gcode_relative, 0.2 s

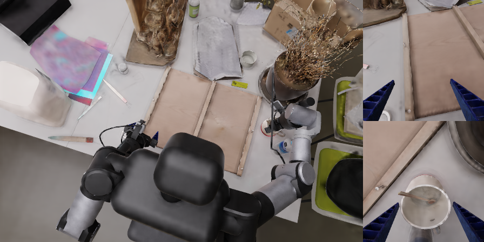R 475 -367 77, 14 13 -98, 70 -71 0, 102. L 240 228 112, 79 -10 -60, -15 -99 -3, 103. Camera 15 -22 1318, 25 8 -96, 33 -94 0

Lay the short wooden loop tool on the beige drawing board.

T1 G91 G1 X0.0 Y-0.3 Z29.0 A0.0 B0.0 C0.0 S103.3
